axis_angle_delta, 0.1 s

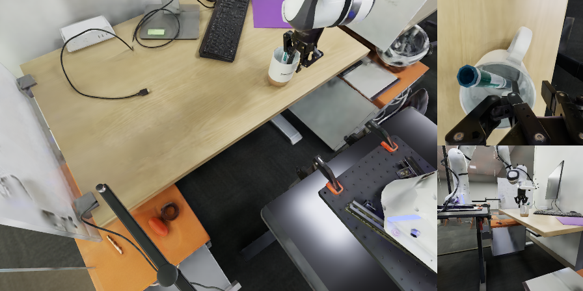R 504 -99 98, 0 0 -100, -99 -11 0, 36. Camera 163 445 676, 37 -26 -89, -56 -83 1

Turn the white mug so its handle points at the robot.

position: -0.2 0.1 0.2; rotation: -0.47 0.88 0.00 0.7; gripper: 0.0
